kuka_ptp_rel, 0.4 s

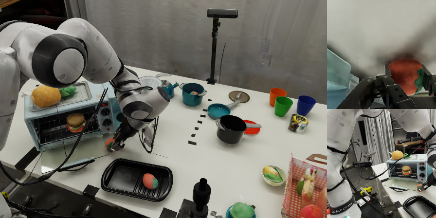R joints -25 33 1 -115 37 118 -150, 492 -91 17, -11 63 -77, -98 -18 0, 45. Camera -211 -453 783, 78 16 -60, 20 -98 0

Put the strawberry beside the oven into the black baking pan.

PTP_REL {A1 -0.27, A2 -3.51, A3 -1.60, A4 1.04, A5 -1.94, A6 -4.44, A7 1.89}
GRIP(4.5)
